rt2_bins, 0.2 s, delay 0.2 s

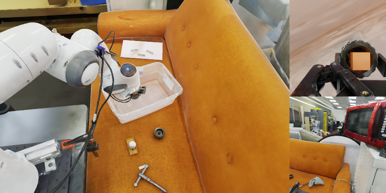R 389 547 36, 7 34 -94, 99 -14 2, 62. Camera 360 -199 984, 7 60 -79, 99 -12 0

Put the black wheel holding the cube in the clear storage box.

0 128 127 127 128 122 131 190
